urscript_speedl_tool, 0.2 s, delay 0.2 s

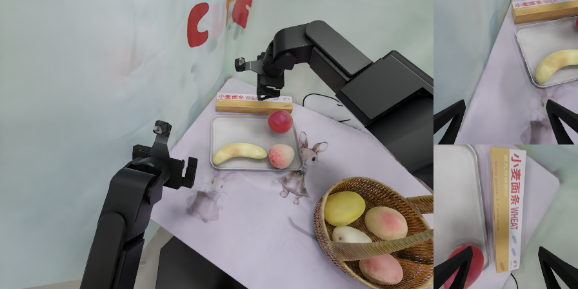R 141 440 463, -12 96 27, 7 -26 96, 80. L -107 441 214, 18 71 68, 97 0 -25, 99. Base. Camera 580, 0 87 50, 100 0 0

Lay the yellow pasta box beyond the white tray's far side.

halt
